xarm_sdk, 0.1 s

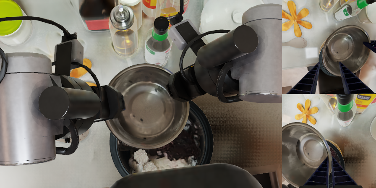R 301 -95 230, 14 33 -93, 37 -89 -26, 9. L 266 57 283, 15 -25 -96, 4 -97 26, 47. Camera 159 4 956, 18 -2 -98, -13 -99 0
right.set_servo_cartesian([300.7, -94.8, 229.8, -164.6, -14.2, 18.7])
right.set_gripper_position(71)
left.set_servo_cartesian([266.1, 57.1, 282.9, 164.9, -7.7, 4.2])
left.set_gripper_position(385)

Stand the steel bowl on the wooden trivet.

right.set_servo_cartesian([300.8, -94.6, 230.2, -164.6, -14.2, 18.7])
right.set_gripper_position(0)
left.set_servo_cartesian([267.3, 57.7, 274.2, 164.9, -7.8, 4.3])
left.set_gripper_position(377)
